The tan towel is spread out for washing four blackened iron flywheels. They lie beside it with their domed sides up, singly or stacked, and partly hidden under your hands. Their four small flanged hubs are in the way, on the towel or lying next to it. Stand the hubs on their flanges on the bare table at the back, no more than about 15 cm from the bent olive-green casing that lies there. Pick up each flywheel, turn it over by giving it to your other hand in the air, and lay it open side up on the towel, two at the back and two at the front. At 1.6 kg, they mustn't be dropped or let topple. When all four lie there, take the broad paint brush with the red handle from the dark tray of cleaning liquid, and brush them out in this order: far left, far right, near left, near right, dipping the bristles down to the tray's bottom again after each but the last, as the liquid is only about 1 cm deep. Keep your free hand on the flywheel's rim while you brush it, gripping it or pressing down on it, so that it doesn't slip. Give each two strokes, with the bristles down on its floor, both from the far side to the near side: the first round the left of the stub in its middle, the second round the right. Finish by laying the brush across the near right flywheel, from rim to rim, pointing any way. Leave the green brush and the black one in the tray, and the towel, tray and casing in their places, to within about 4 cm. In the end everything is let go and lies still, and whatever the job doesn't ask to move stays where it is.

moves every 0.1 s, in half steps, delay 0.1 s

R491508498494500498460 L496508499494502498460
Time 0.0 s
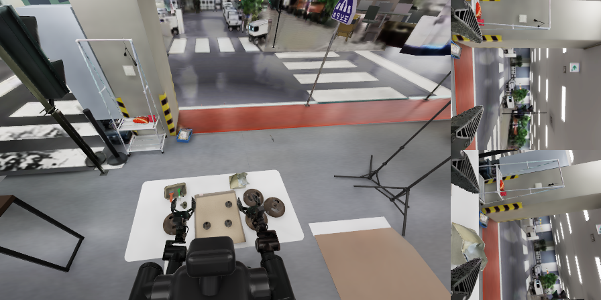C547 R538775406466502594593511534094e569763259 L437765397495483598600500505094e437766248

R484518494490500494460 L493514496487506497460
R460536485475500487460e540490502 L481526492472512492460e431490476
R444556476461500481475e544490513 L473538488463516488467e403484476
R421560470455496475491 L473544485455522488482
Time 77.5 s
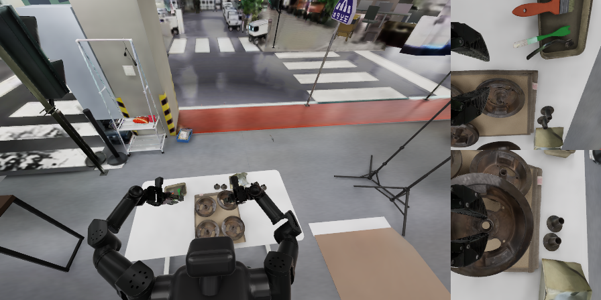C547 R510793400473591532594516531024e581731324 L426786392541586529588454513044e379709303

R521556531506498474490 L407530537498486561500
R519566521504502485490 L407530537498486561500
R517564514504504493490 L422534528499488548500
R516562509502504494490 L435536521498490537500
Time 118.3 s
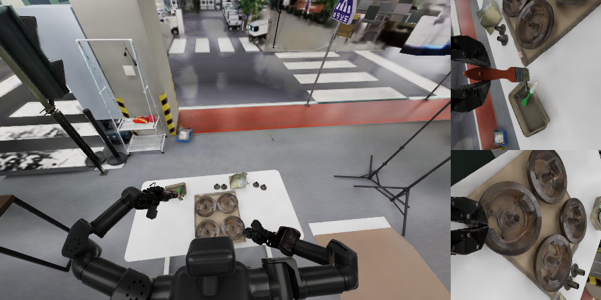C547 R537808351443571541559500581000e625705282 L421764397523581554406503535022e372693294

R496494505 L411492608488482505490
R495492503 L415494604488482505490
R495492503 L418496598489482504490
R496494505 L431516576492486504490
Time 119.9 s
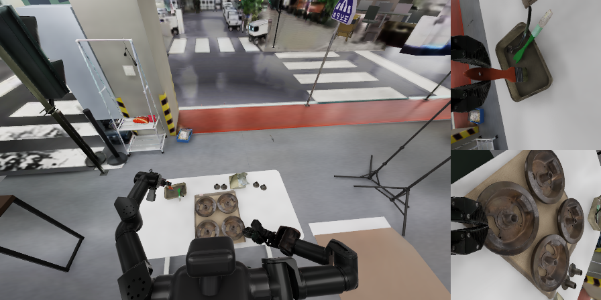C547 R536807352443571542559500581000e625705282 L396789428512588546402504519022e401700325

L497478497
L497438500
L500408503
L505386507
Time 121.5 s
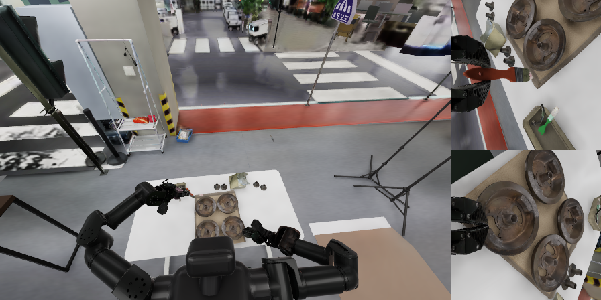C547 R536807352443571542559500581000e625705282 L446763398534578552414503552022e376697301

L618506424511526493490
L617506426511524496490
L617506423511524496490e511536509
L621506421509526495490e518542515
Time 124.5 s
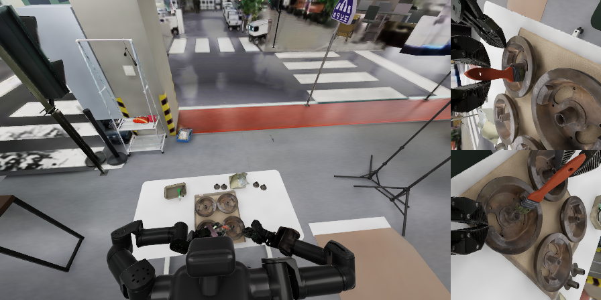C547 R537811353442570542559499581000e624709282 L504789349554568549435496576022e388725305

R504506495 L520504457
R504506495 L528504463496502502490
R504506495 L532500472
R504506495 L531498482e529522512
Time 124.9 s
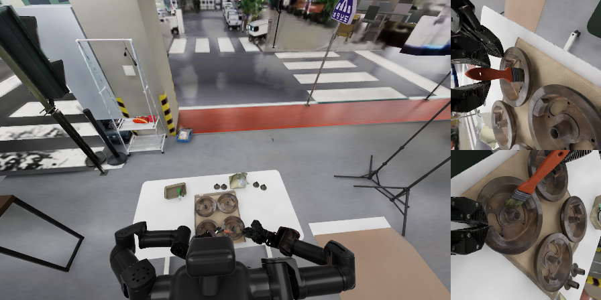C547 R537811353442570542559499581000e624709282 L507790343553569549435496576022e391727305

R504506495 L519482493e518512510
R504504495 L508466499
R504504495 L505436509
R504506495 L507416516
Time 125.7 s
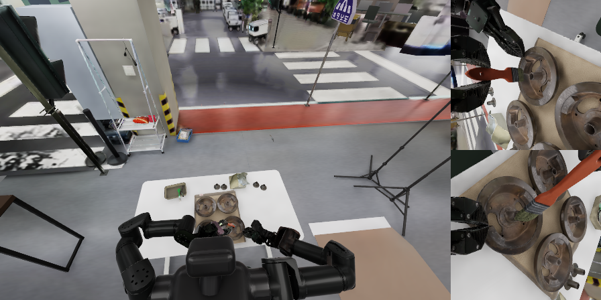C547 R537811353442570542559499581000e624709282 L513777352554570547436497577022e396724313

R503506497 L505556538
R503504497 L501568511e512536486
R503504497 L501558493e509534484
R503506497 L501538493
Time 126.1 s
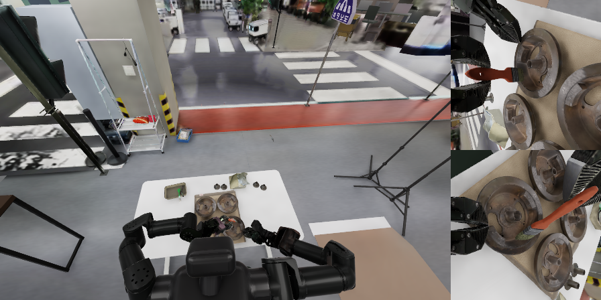C547 R537811353442570542559499581000e624708282 L514786359553569548436496576022e399726314

R503506497 L511516493499500502490
R503504497 L520510488
R503504497 L528504482497502500490
R503504497 L528504476496500502490
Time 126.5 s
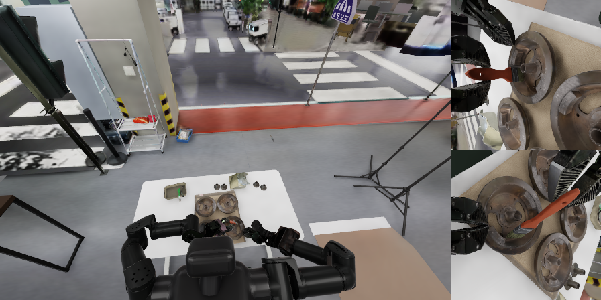C547 R537811353442570542559499581000e624708282 L516790358553570548436497576022e401729313

R503504497 L523500472
R503504497 L520500467
R503504497 L511498462499502502490
R503504497 L507498461
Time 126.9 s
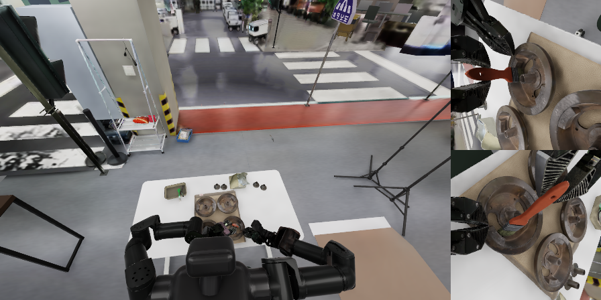C547 R537811353442570542559499581000e624708282 L520790353552571547435497576022e405731314

R503504497 L497498463497502503490
R503504497 L490500463
R503504497 L482500469
R503504497 L478502471499500502490
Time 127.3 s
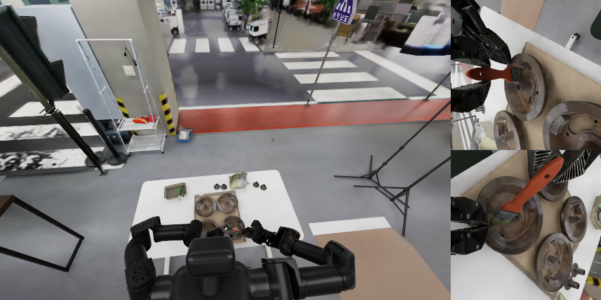C547 R537811353442570542559499581000e624708282 L519789346551573546436497576022e404732313

R503504497 L477500478
R503504497 L477500481496500502490
R503504497 L485488490
R503504497 L494476498
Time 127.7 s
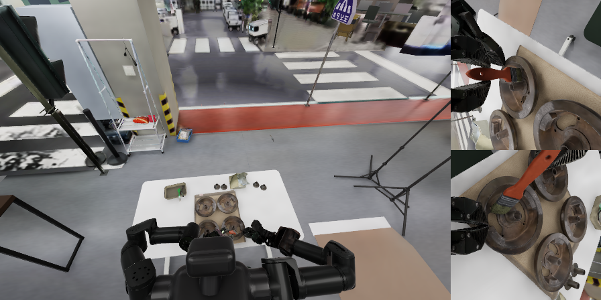C547 R537811353442570542559499581000e624708282 L514789342550574545435497576022e400731311

R503504497 L500446503
R503504497 L502426504
R503504497 L505434507e504486514
R503504497 L505452507e504494508
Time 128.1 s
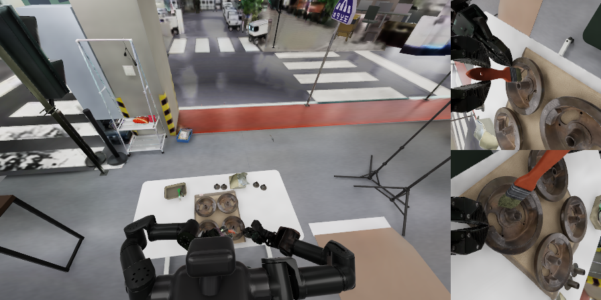C547 R537811353442570542559499581000e624708282 L514780341549575544435498576022e400728313

R503504497 L504476501
R503504497 L504490501
R503504497 L500496500
R503504497
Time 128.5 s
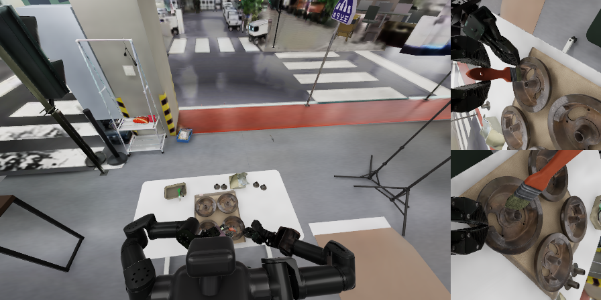C547 R537811353442570542559499581000e624708282 L514776342550574545435497576022e400727314

R503504497
R503504497
R503504497
R503504497
R503504497
R503504497
R503504497
R503504497
R503504497
R503490497 L500488500
R503476497 L500474500
R509440502 L502466504496492492490
R510404513 L502466507489484483490
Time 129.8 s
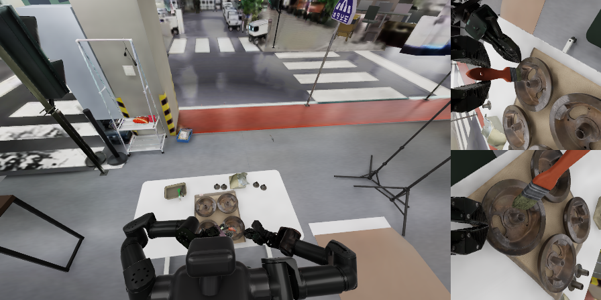C547 R538809351443572540559501581000e625704282 L514772342550574545435498576022e400727314

R549406526504498501540 L497488510475470471490
R585420530504498501540 L494506513465458460490
R620438538504502498540 L490522512456452456490
R628448537503502500525 L489524509455448451490
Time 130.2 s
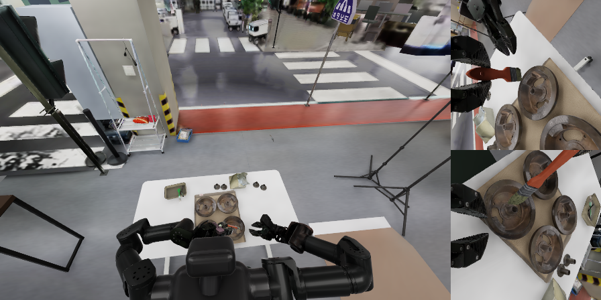C547 R550794354442571540558502581031e627688279 L513770345556570544422528556022e394731306

R619456535503502500513 L488526514455446451490
R608462533504502498506 L491528508453448453490
R572470524 L489530509452448452490
R546478520 L489534509452450452490e503546419
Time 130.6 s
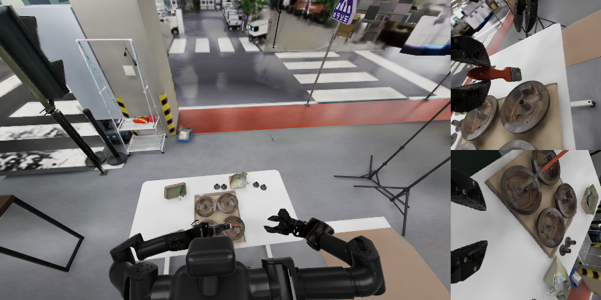C547 R573787358443571540559501581049e626677276 L512773348564563545426567511022e390740290

R514484512 L488540511449452452490e509542424
R502488510 L490540512447452451490
R494490508 L489542517446454452490
R494490508 L490544515445458451490
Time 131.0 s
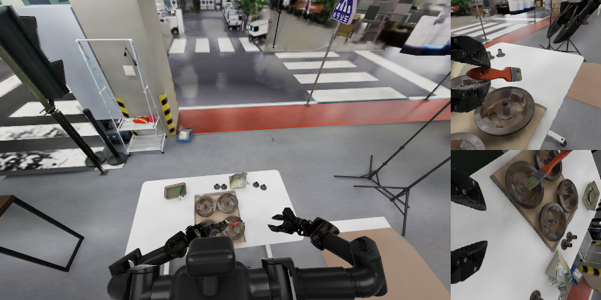C547 R578785359443572541559501581049e626675275 L510779351569555546459583462022e391747277

R492490509 L487546518445458451490
R492490509 L485550518446460452490
R495492506 L486552517446462452490
R495494503 L486552520445460451490
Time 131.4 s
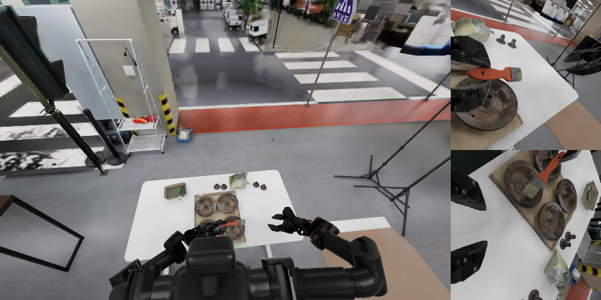C547 R577785360443571541559500581049e626675275 L509787354576547546504566425022e395752267

R496498502 L486550520446462452490
L486550517448464453490
L487554515460472467490
L489558509472480477490
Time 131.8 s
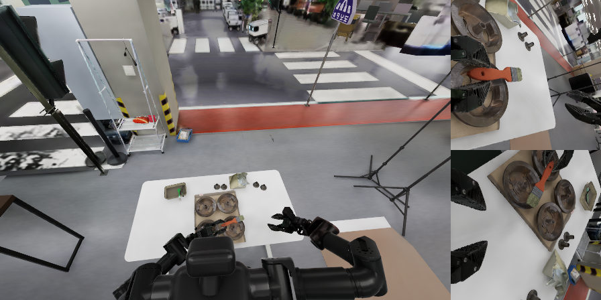C547 R577784360443571541559500581049e626675275 L507796357578538549541528413022e403757259

L493556505485488487490
L494556500494496498490
L498542499
L501530498
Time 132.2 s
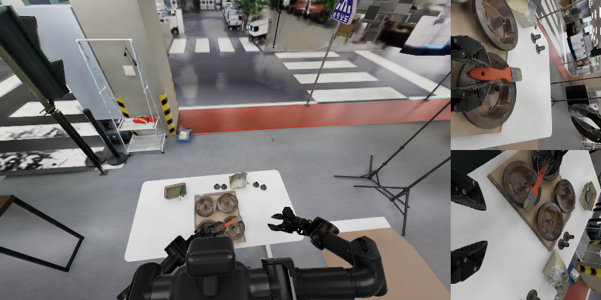C547 R577784360443571541559500581049e626675275 L506806358578537551548516414022e407760256

L503514500500500500514
L501508498500498500513
L501502498500498500511
L503504497498500499505
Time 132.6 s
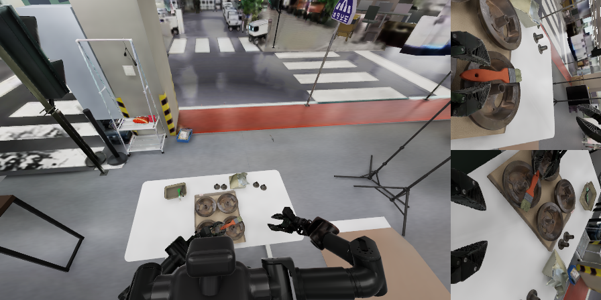C547 R577784360443571542559500581049e626675275 L506808359578537551549516414031e408760257

L503504497
L501504498
hold
hold
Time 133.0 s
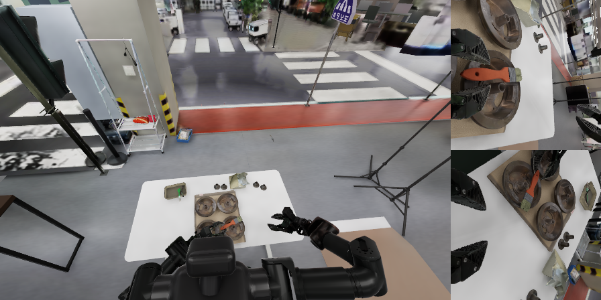C547 R577784360443571541559500581049e626675275 L506808358578537551549516414034e408760256

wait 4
L497490497
L495478496
L490450494
L484430491
L476412488502500501516
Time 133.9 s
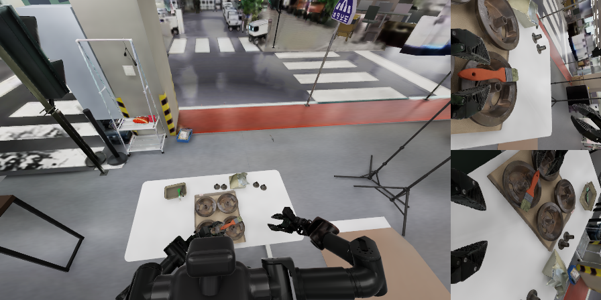C547 R577784360443571541559500581049e626675275 L505802357578537551549515414034e405759255

L470406483502500501516
L470408480503500500513
L468416479503500500505
L476442485
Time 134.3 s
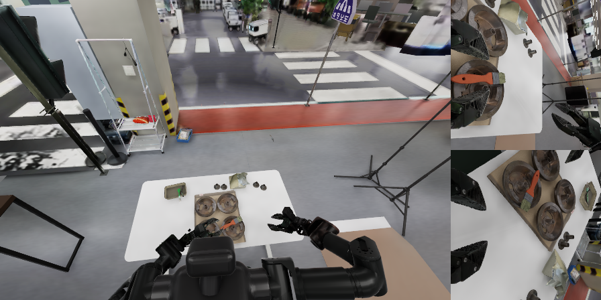C547 R577784360443571541559500581049e626675275 L499785354578537551549515414049e398754252

L484460491
L491484495
L497492497
hold
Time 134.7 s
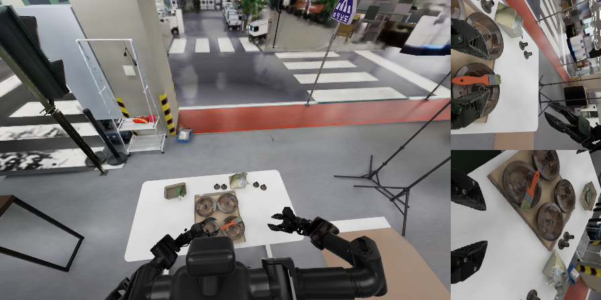C547 R577784360443571541559500581049e626675275 L496779352578537551549516414050e395752250

hold
hold
hold
hold
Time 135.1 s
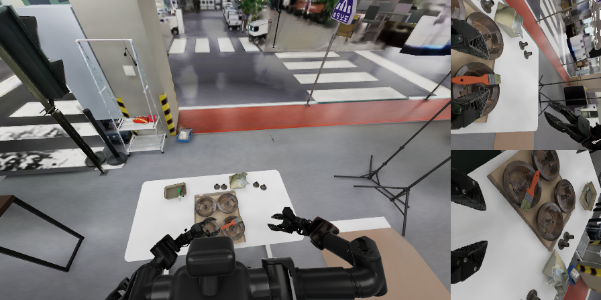C547 R577784360443571541559500581049e626675275 L496779352578537551549516414050e395752250

hold
hold
hold
hold
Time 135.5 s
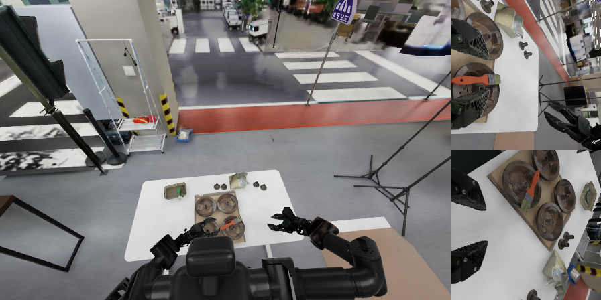C547 R577784360443571541559500581049e626675275 L496779352578537551549516414050e395752250

hold
hold
hold
hold
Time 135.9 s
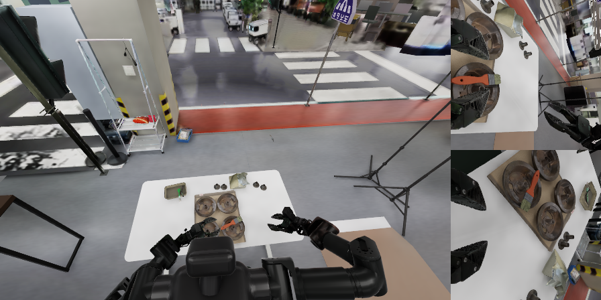C547 R577784360443571541559500581049e626675275 L496779352578537551549516414050e395752250

done
